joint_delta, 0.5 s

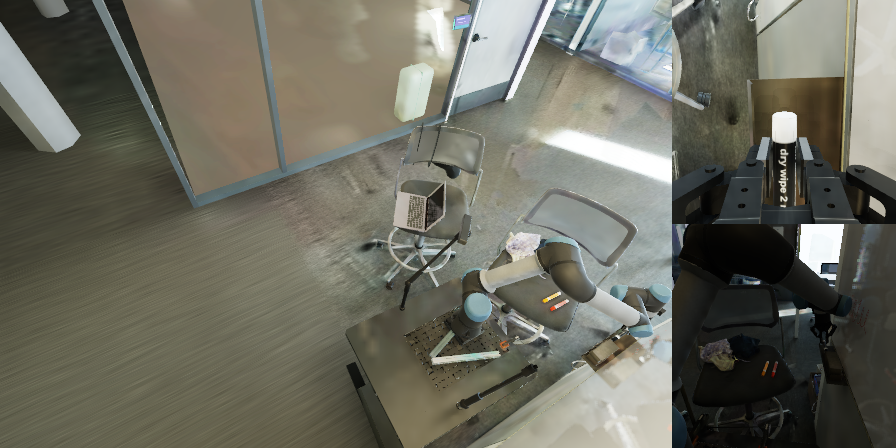R joints -221 -55 82 -123 -98 -40, 608 -398 163, -1 -18 -98, -2 -98 18, 15. Camera -904 -302 1730, 29 56 -78, 88 -47 0

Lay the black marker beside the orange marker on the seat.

R503492495506499502485
